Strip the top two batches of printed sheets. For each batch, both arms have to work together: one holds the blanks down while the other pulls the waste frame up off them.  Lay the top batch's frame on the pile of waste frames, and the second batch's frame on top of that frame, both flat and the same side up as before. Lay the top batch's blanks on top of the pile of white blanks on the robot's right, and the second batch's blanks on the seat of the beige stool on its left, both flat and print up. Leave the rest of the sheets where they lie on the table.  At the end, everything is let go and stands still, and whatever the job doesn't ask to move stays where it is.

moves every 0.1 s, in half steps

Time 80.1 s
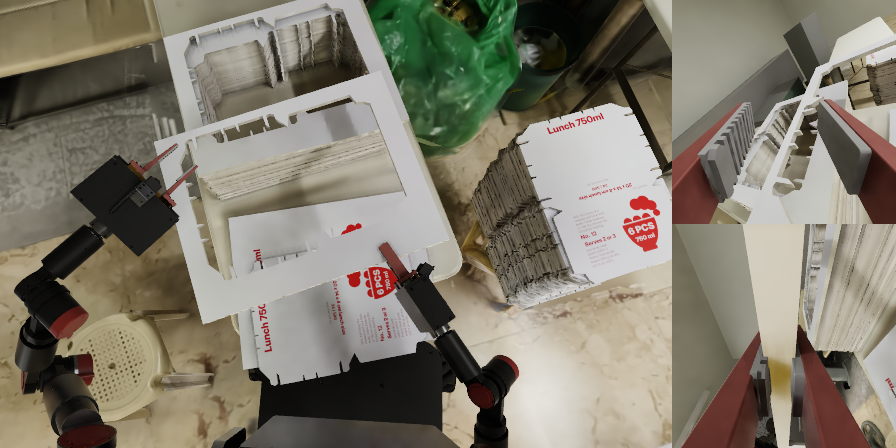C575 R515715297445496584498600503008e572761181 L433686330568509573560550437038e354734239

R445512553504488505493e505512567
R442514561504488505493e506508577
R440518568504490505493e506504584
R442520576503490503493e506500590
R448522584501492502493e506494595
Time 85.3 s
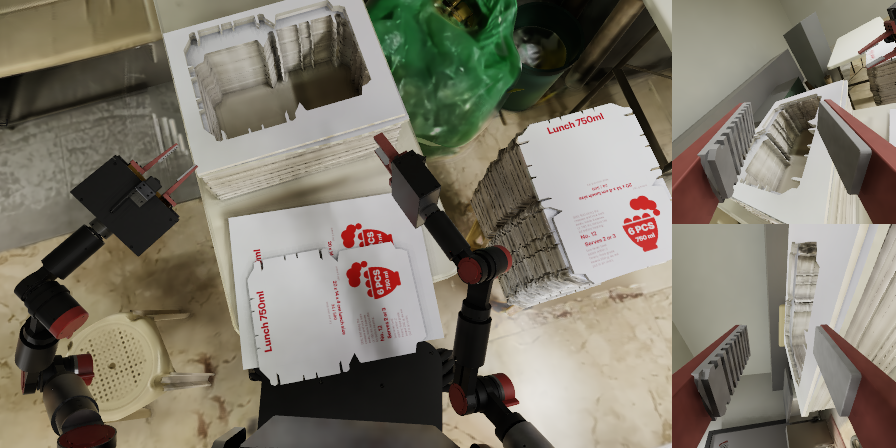C575 R517715347450511586506599490039e560749227 L433686330568509573560550437038e354734239

R533462440530500516500
R519482467515500508500e531528465
R505502493
hold
hold
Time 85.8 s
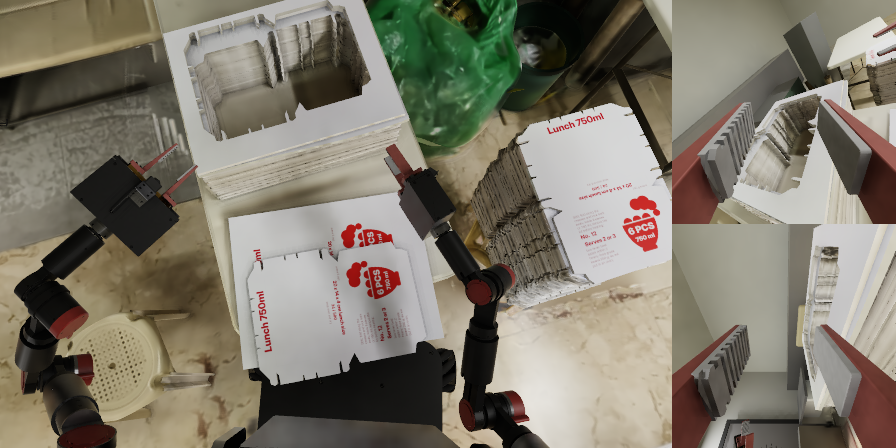C575 R521711341450500587500600500039e565755220 L433686330568509573560550437038e355735239

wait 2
L500502503e500502497
L495508507503498497500e502510490
L488514513505494496500e506520479
L480526523505492493500e509528471
L473536526508488493500e513536457
L464546526509484495500e515540447
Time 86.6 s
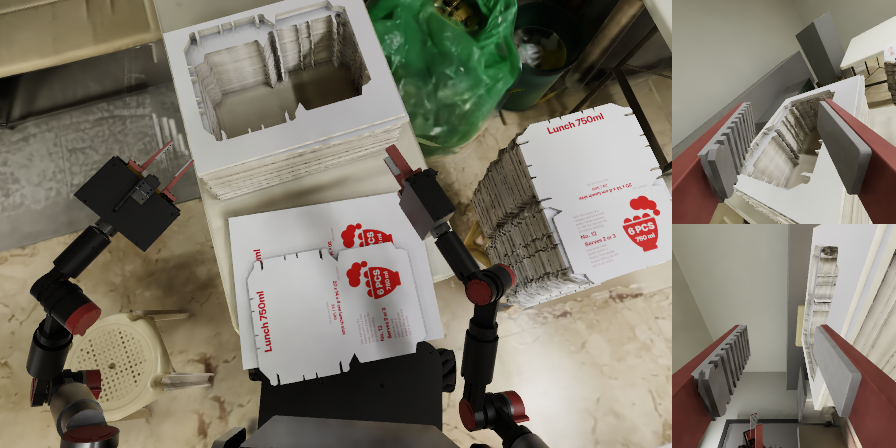C575 R521711341450500587500600500039e565755220 L429693335563502578567551445038e357741231

L456558525509482495500e518542435
L446572520510480497500e520542422
L438584508513476502500e522540409
L435596495512474505500e525534397
L432602479512474511500e527526390
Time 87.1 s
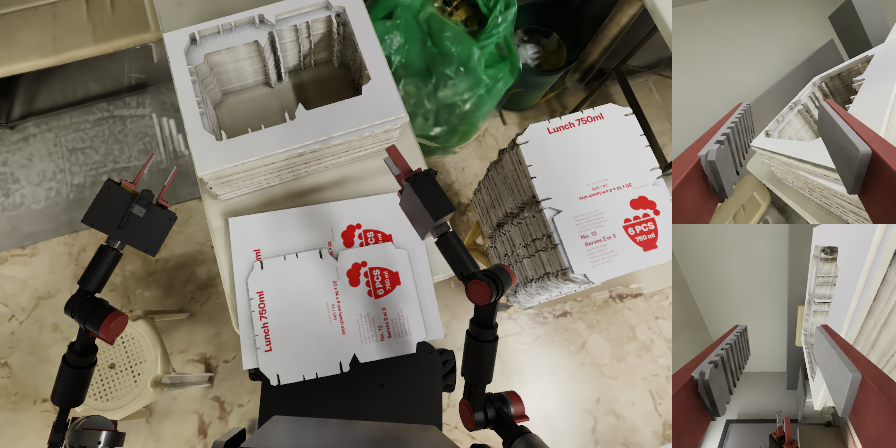C575 R521711341450500587500600500039e565755220 L413713337545492589575558467038e363750208

L431606462512472516500e529516383
L436608444511474519500e529504377
L443608422511478528500e531490370
L452602407508480530500e532476372
L464596391506484532500e535466372
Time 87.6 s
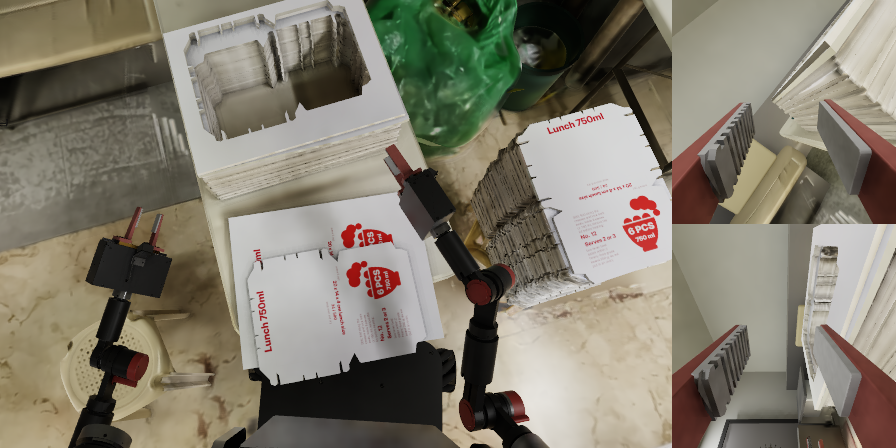C575 R521711341450500587500600500039e565755220 L397740318527490596564577491038e371748175

L478586379507488536500e535452378
L491576370506494537500e533440385
L500564365503498534500e532430393
L513550365503502534500e531424404
L521542368500506531500e530420416
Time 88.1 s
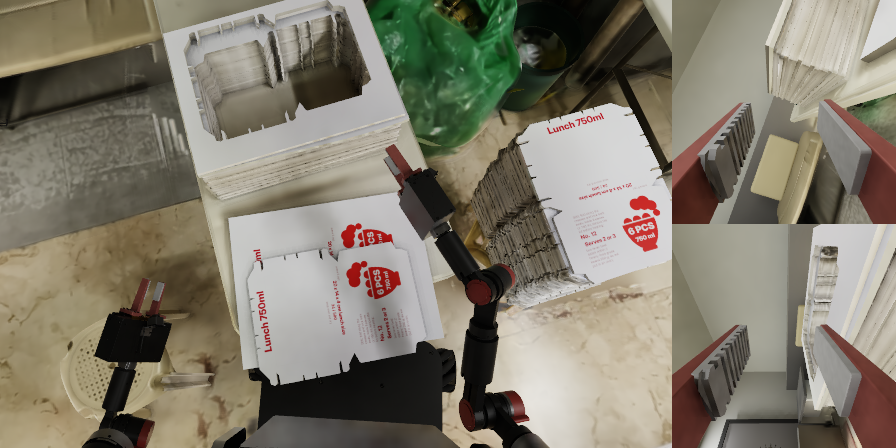C575 R521711341450500587500600500039e565755220 L397756283527493596535594497038e379732147

L528530373501508528500e528420428
L530520385499510527500e526424441
L531512395499510520500e525430452
L530510409497510515500e521438463
L525502428499510511500e515450474
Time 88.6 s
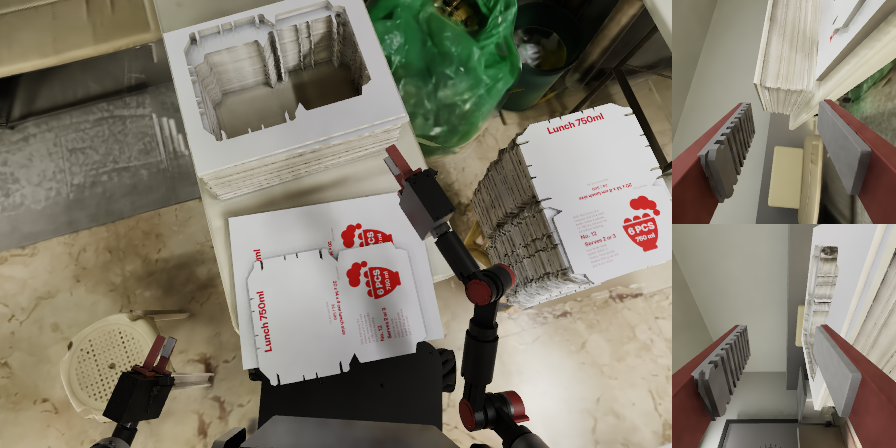C575 R521711341450500587500600500039e565755220 L405760255537499593515599495038e386714134

L517500449499506508500e511464482
L509502471500504506500e508480491
L504502489e502494496
hold
hold
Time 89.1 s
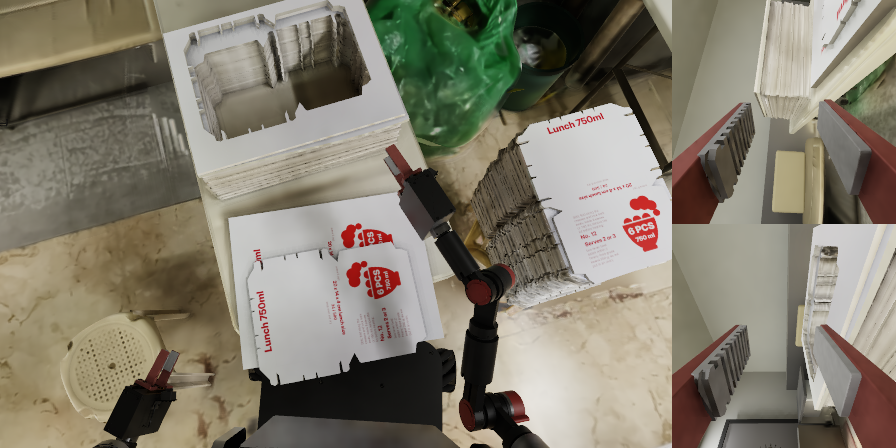C575 R521711341450500587500600500039e565755220 L407760250539500592511599495038e388710132

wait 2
L515516487500500503500e513504497
L559558455499504511500e544514493
L619594421499512517500e576524493
L677598403502520514500e597530496
L708572405507524508500e603530503
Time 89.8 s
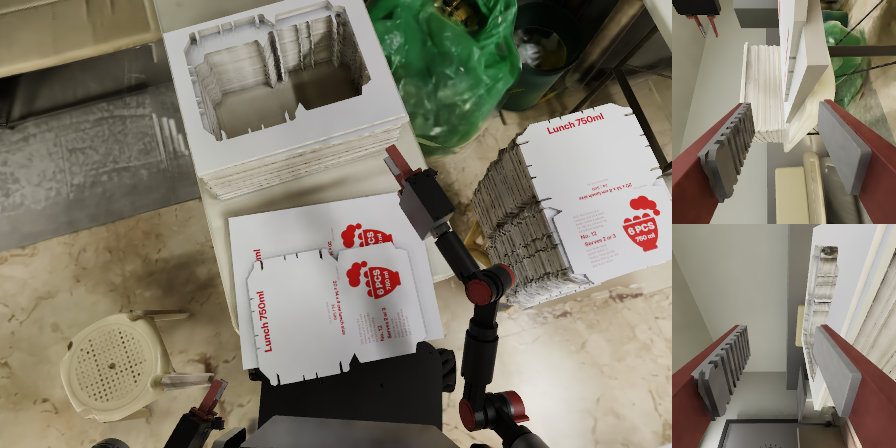C575 R521711341450500587500600500039e565755220 L436780231549505587498600495038e403714130

L699536421508524501500e589524508
L634510453506516498500e559514507
L552500484503506497500e522506505
L507500499
hold
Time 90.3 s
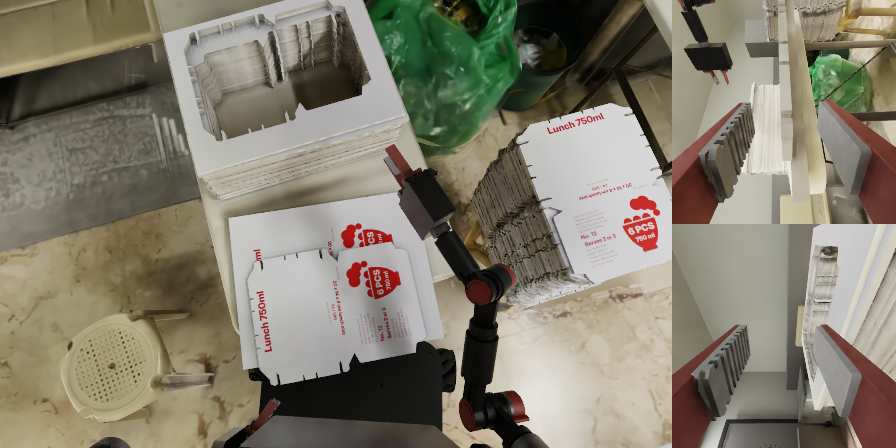C575 R521711341450500587500600500039e565755220 L460782223557501582500600499038e415718132

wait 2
L517502523e511510506
L554504572e530534519
L577500608e543550532
L560494591e536540527
L524496540e516516513
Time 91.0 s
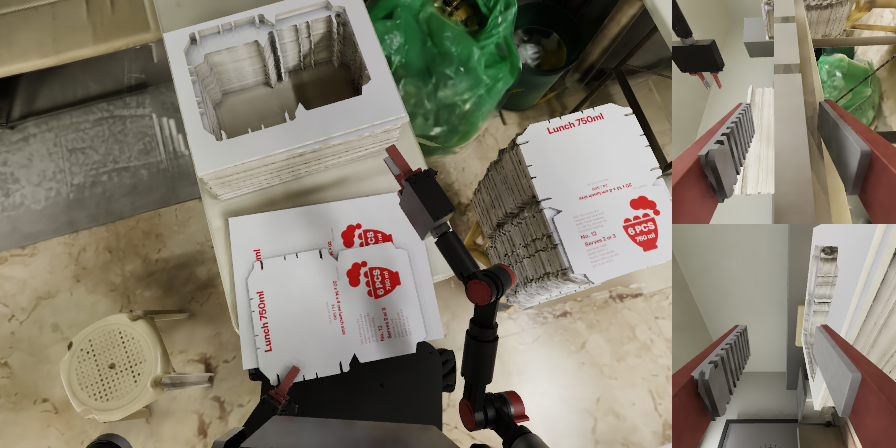C575 R521711341450500587500600500039e565755220 L472782241557500582500600500038e421726137

L504500507
hold
hold
hold
L500500500500500500462
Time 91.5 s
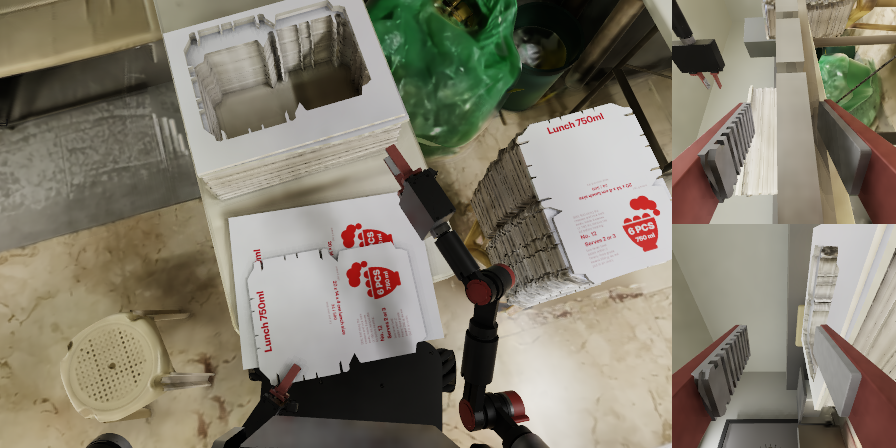C575 R521711341450500587500600500039e565755220 L473782242557500582500600500033e422726137

L500500500500500500462
L500500500500500500472
L500500500500500500484
L500500500500500500494
hold
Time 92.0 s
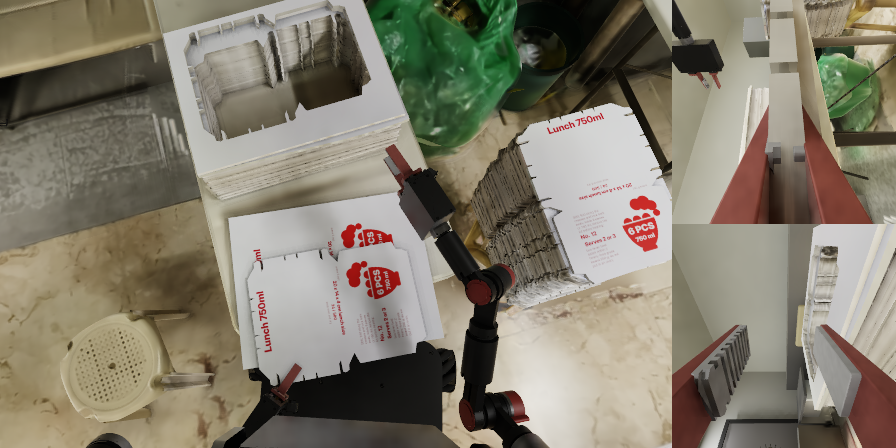C575 R521711341450500587500600500039e565755220 L473782242557501582500600499003e422725137

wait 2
L487476498502498499497
L473452497504498499497
L464454489504494499497
L460462484503492497497
L439456476502486499497
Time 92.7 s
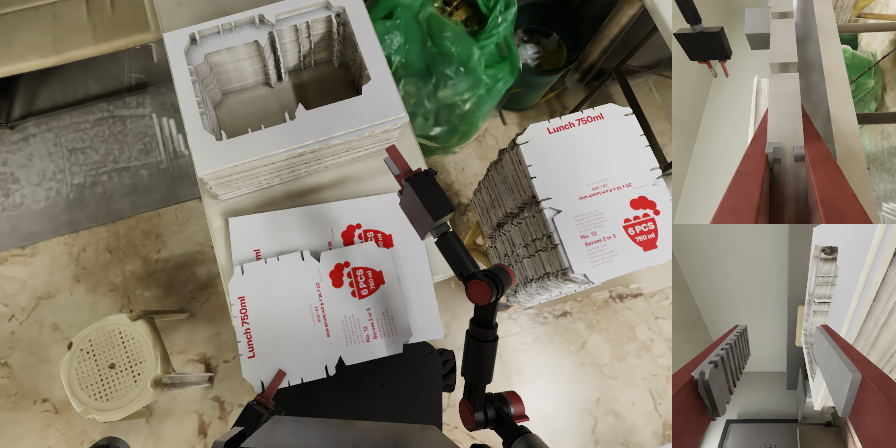C575 R521711341450500587500600500039e565755220 L463773239553500585500600500003e420717132

L423446469500480500497
L419444464500478500497
L419446464500478500497
L417444465500478500497
L417446465500478500497
